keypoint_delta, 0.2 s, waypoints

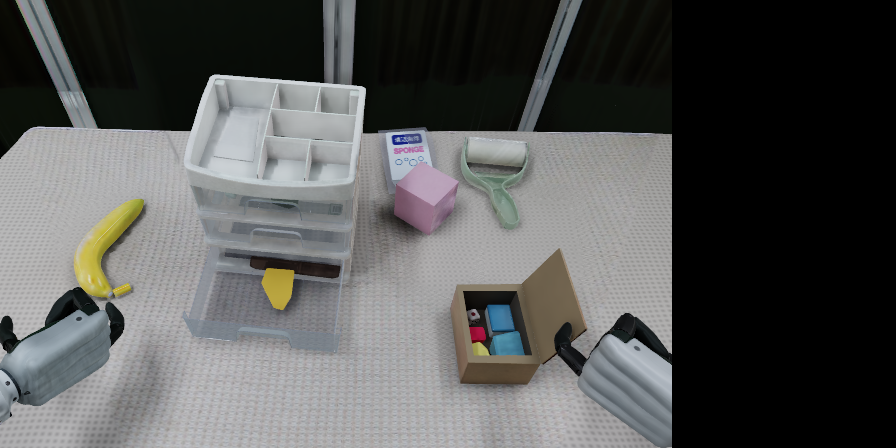R 327 582 298, 27 67 69, -93 -1 37, 99, tips -23 70 139, -32 155 142, -33 83 87, -45 85 69, -60 80 59. L -327 606 344, -47 40 79, 87 32 37, 99, tips -9 70 141, 5 157 147, 14 81 85, 30 86 76, 47 84 69. Camera 714, 1 78 63, 100 -1 0

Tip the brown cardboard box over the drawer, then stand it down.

R478523488489503518469501494t500500500i500499500 L500500500505502502495498498t500500500i500500500
